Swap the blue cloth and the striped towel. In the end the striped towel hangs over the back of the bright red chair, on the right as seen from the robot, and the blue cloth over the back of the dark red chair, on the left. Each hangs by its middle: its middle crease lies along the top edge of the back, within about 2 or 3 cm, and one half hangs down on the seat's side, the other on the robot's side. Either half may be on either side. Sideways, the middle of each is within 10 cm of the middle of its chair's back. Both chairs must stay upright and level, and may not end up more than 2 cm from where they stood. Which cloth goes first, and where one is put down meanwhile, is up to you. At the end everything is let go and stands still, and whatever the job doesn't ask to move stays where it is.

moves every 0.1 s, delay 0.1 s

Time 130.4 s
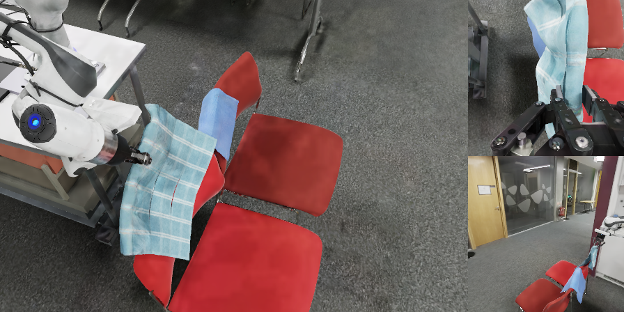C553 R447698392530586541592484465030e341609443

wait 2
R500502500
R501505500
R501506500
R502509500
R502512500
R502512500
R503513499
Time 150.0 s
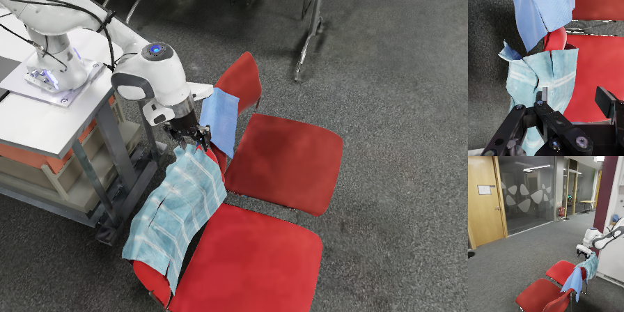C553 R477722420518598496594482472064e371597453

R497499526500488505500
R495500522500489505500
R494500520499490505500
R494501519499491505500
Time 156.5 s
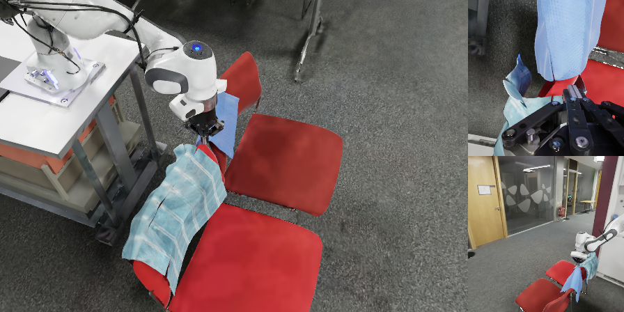C553 R482731434500600500600500492000e382605452

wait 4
R500503500
R499506500
R499508500
R499510499
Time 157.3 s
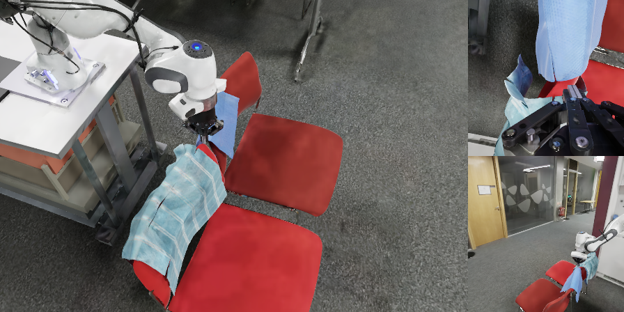C553 R482731435499600500600501492000e382604452

R500512497
R501513497
R503514499
R505514503
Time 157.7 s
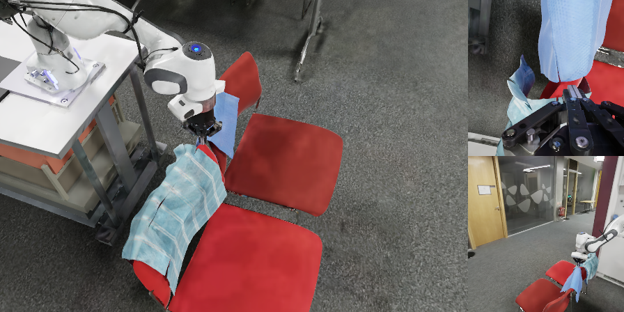C553 R480732435498600500600502492000e382604452

R506513506
R507511508
R508509507500501497500
R508508508500501497500
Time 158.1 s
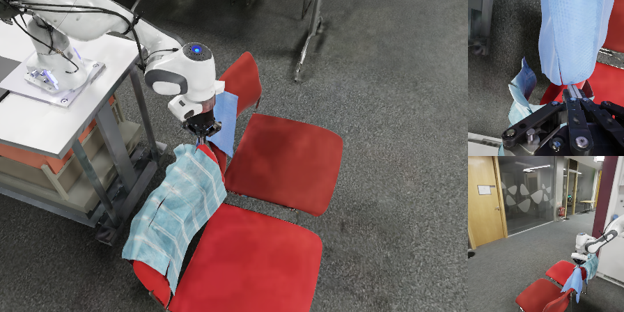C553 R480734436498600500600502492000e383605452

R508507508500501497500
R507507508
R507506508
R507505509500501498500
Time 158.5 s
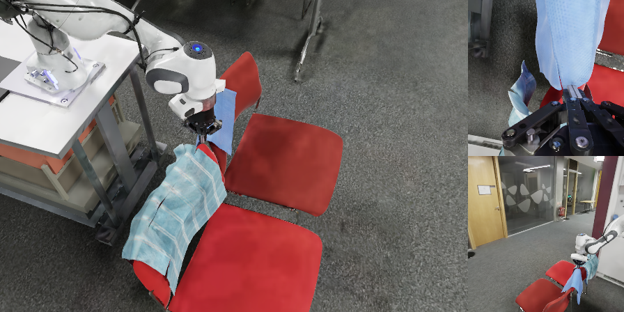C553 R480734439498600500600502491000e383605452

R507504508
R507504508500502497500
R506503508500501497500
R506503508
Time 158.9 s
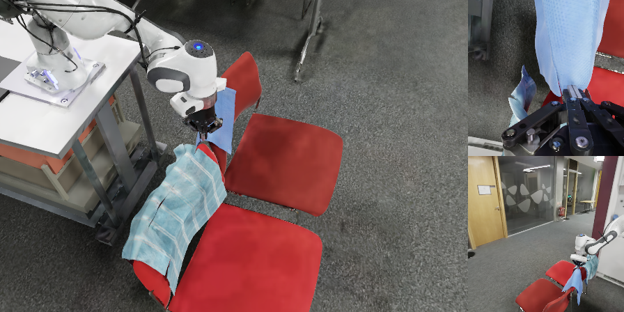C553 R480735441498600501599502490000e384605453

R505502508499501498500
R506501509
R506501509
R505500509
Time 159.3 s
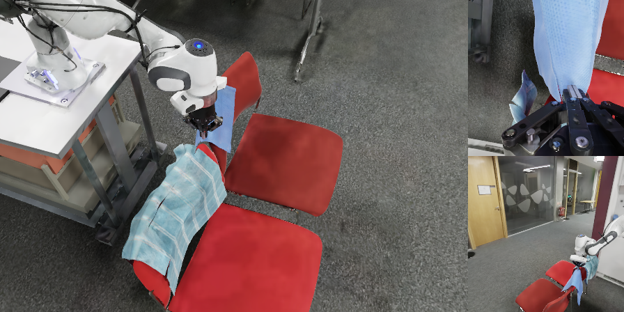C553 R480736444498600501599502489000e384605453

R505500509499501497500
R505500508499501497500
R504501508
R504501509
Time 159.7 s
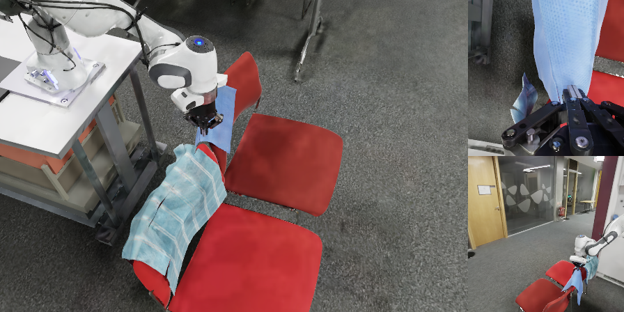C553 R481735446498600501599502488000e385604454

R505501509
R505501509500501498500
R505500510
R505500509
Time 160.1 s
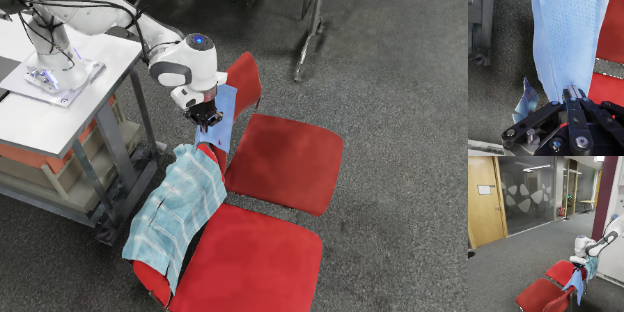C553 R480735449498600500599502488000e385603454

R505500509
R505501510500501497500
R505501510
R505501510
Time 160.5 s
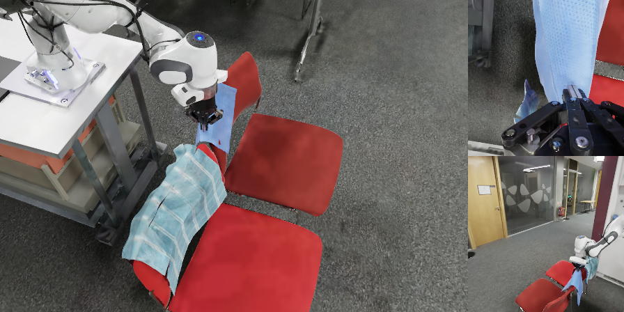C553 R480735451498600501599502487000e385603455

R504501511500501498500
R505501510
R500500500500500500500
R500500500
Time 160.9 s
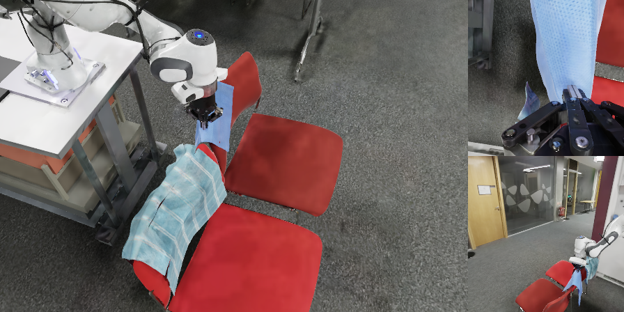C553 R480735453498600500599502486000e385602456

hold
hold
hold
hold
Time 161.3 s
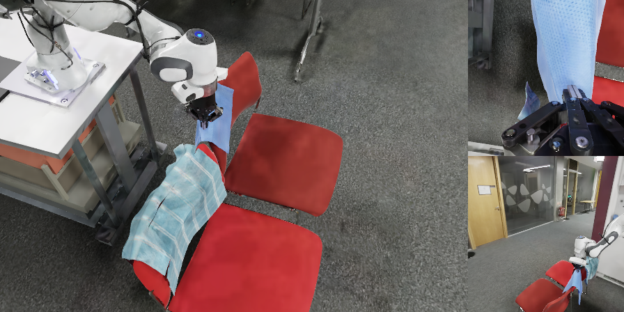C553 R480735453498600500599502487000e385602456

R501491497
R501482495500500498500
R502478485
R502478477501498498500
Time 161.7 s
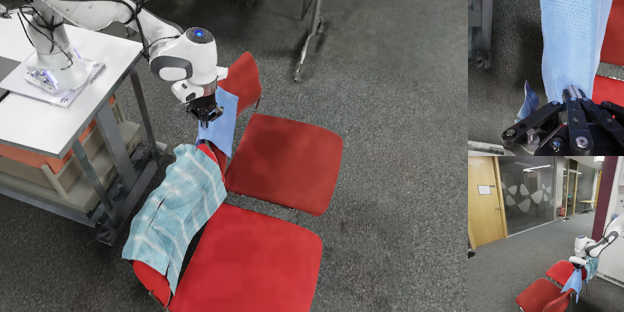C553 R481733452499600499599501486000e385601456

R502484470502497499500
R503491467502496500500
R505496474503496500500
R508500479504497500500
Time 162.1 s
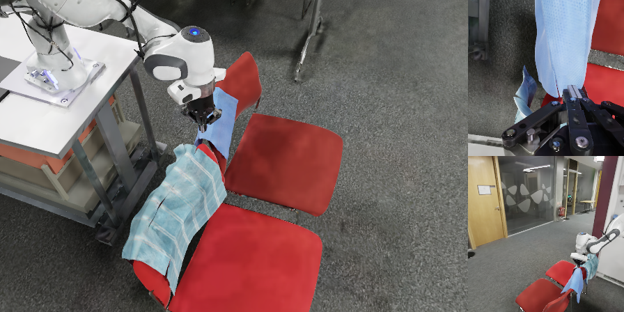C553 R480728443500600497599500488000e382599456

R509503483504497500500
R510506484504497500500
R509507485505497499500
R509507488505498499500
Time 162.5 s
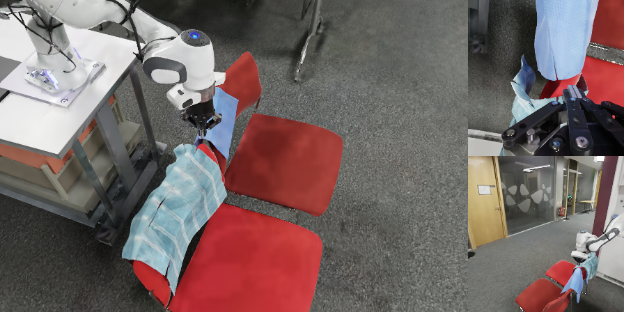C553 R480727437499600496599500490000e381600455

R508509491504498499500
R508511493504499500500
R507512493504499500500
R508513493504499500500
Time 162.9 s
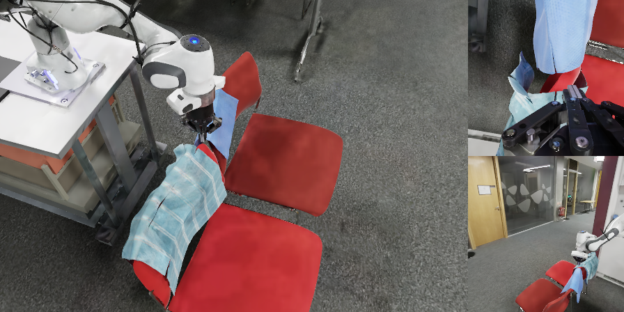C553 R480728434500600497600500490000e381602453

R508512494503499500500
R508510496503498500500
R509508497503498500500
R509507497
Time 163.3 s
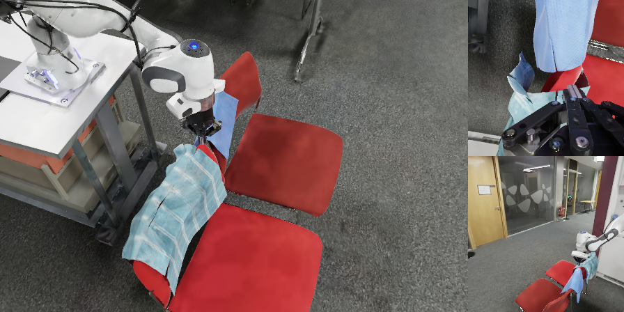C553 R480730433500600499600500490000e381603452

R509506498
R508506498
R507505499
R505504499
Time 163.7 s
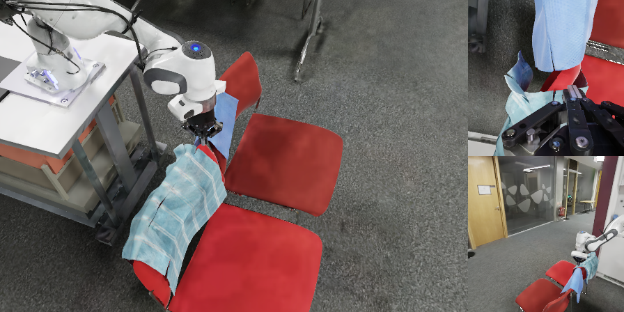C553 R481731432500600499600500491000e382605452

R503502500
hold
hold
R499498501
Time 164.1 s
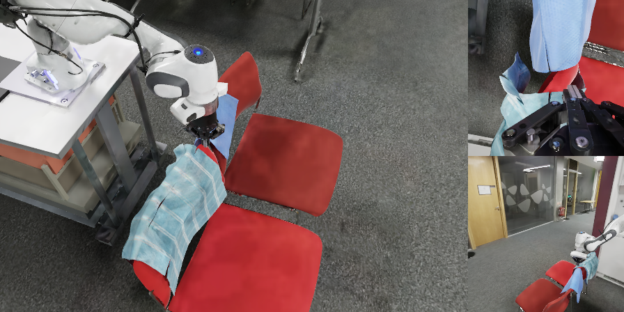C553 R483732432500600501600500492000e383607451

R499498501
R498498500
R498498500
R498498500
R498498500
R498498500
R498498500
R498498500
R498499500
R498499501
